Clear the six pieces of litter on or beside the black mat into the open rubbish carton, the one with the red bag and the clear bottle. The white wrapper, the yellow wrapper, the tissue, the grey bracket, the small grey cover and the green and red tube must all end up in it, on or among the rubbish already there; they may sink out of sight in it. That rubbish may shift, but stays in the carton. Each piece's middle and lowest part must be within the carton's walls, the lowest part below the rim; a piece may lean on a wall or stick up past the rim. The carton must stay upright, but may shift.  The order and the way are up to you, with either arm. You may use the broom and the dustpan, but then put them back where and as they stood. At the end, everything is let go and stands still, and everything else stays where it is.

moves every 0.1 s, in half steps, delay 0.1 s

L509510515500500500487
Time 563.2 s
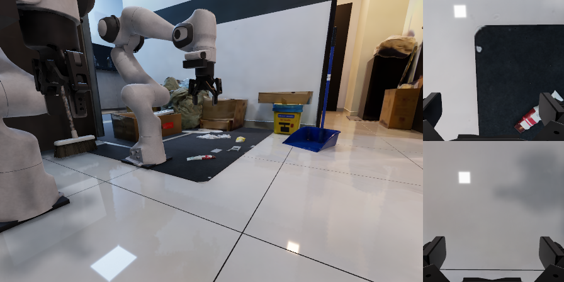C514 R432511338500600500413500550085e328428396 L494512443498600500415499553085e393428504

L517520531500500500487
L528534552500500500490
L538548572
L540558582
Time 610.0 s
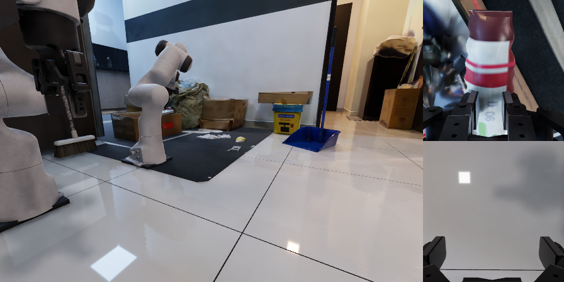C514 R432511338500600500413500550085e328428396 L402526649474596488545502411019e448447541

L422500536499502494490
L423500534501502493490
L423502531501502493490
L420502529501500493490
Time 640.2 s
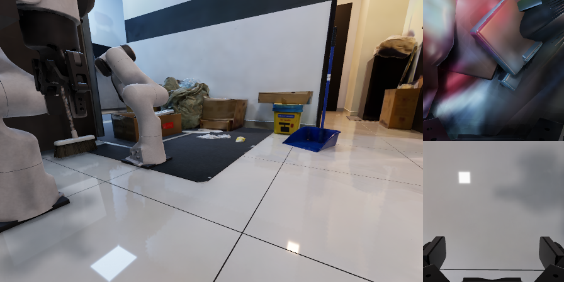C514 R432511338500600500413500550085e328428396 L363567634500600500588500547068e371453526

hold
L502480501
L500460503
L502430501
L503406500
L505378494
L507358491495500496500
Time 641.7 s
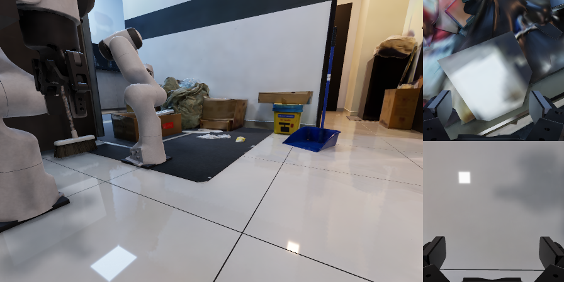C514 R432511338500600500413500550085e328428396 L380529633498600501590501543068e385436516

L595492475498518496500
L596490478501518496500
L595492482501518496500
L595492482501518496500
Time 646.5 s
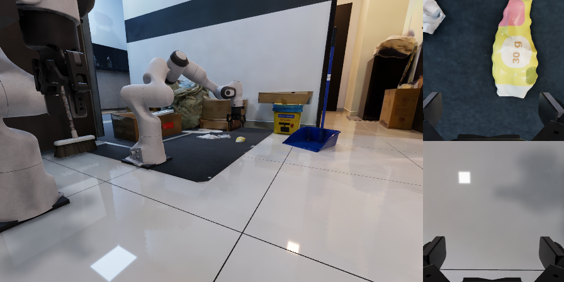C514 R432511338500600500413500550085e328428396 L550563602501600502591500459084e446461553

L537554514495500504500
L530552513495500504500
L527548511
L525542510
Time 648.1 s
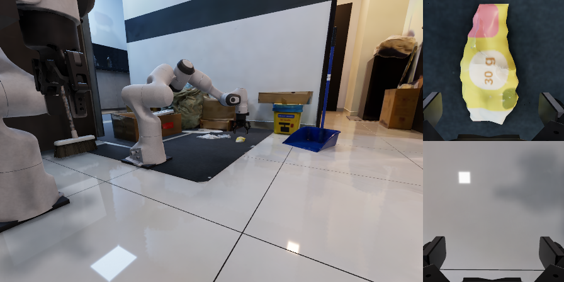C514 R432511338500600500413500550085e328428396 L558575602501600501591499458084e454472555

L505512506
L504506505
L501498506
L498494503
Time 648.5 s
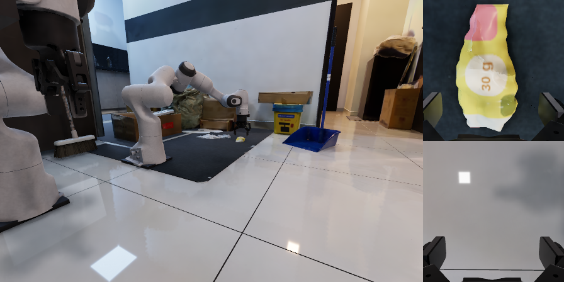C514 R432511338500600500413500550085e328428396 L559577602500600500591500459084e456475556

L497494500
L497496498
L497496498
L498496496
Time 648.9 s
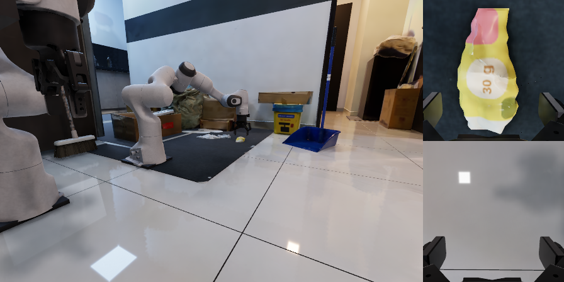C514 R432511338500600500413500550085e328428396 L559577603500600500591500459084e456475556

L498496496
L498496496
L498496496
L498496496
L498496496
L497496498
L497498498
L497498498
L495500496
L497500498
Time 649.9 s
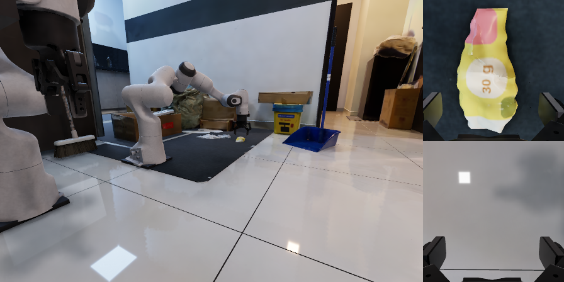C514 R432511338500600500413500550085e328428396 L559576603500600500591500458084e456475556

L497500498
hold
hold
hold
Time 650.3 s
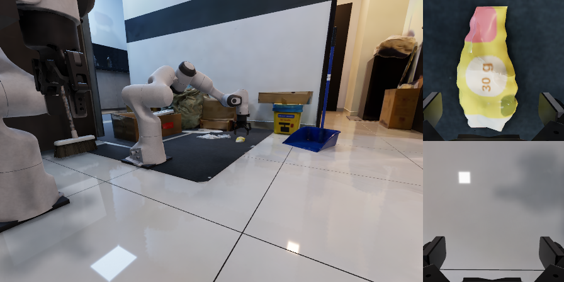C514 R432511338500600500413500550085e328428396 L559576602499600500591500458084e456475555

hold
hold
L500516500
L499532502500496500500
L499544502
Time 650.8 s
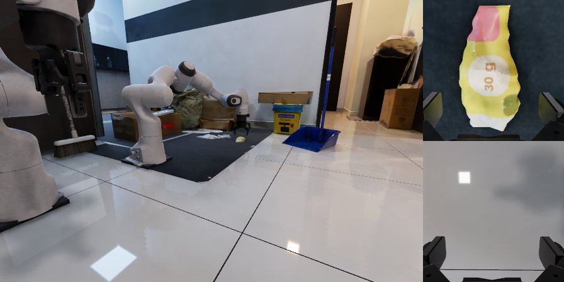C514 R432511338500600500413500550085e328428396 L558577602499600500591501458084e456475556

L502552504
L506552505
L512548507501496496500
L517536508504496495500
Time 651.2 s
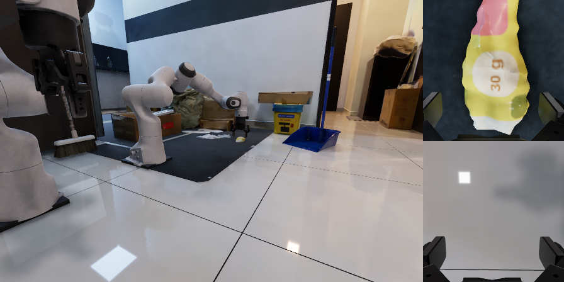C514 R432511338500600500413500550085e328428396 L556581602498600498591501458084e455476556

L517526511504496495500
L517520511505496496500
L516516512505496496500
L516516512505496496500
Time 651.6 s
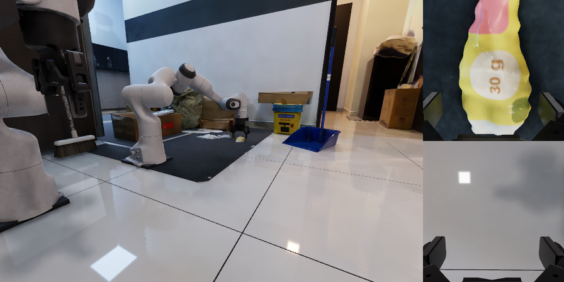C514 R432511338500600500413500550085e328428396 L556583601498600498591501458084e456477557

L516516512505496496500
L514516508504498498460
L512512507501498498460
L511508506501498498460
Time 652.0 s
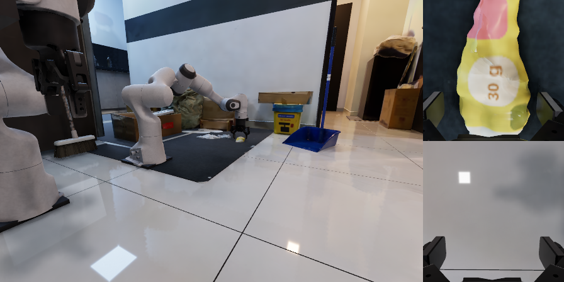C514 R432511338500600500413500550085e328428396 L557585602499600499591500459077e456478557

L508502506501500498460
L504498505500500500460
L500498503500500500460
L499498502500500500460
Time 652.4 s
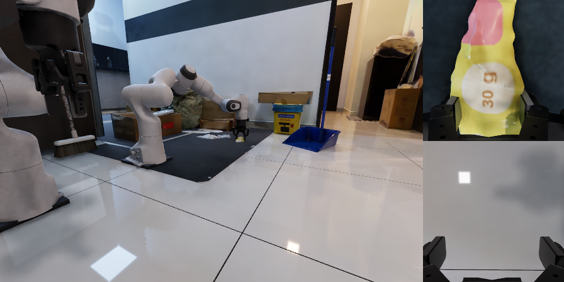C514 R432511338500600500413500550085e328428396 L559585603500600500592500460042e457479557

L497498500500500500462
L497500498499500502469
L497500498499502502469
L497500498499502502469
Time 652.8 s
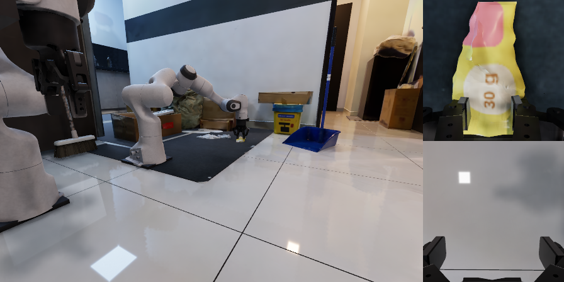C514 R432511338500600500413500550085e328428396 L559585603500600500592500460031e457479557

L497500498
L497500498
L497500498
L497500498
L497488498
L497476498
L497452498
L498430499
L497400498
L495378496
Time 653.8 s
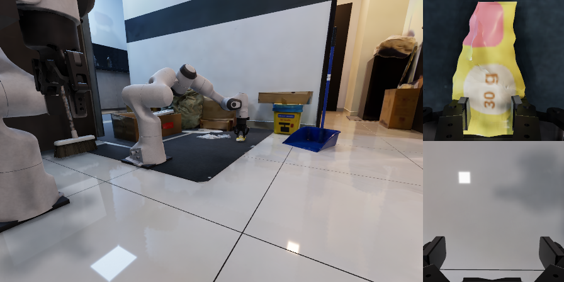C514 R432511338500600500413500550085e328428396 L559581603499600500592501460031e457478556

L491396495
L488424496
L486460492
L487484487
